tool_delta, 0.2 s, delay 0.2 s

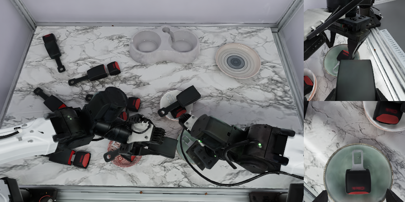R 130 609 154, -27 92 29, 72 -1 70, 73. L 7 552 142, 84 52 -17, -24 7 -97, 49. Camera 720, -1 90 44, 100 1 0

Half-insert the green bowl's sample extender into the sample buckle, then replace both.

R497505501498501501501 L500500500500500500456
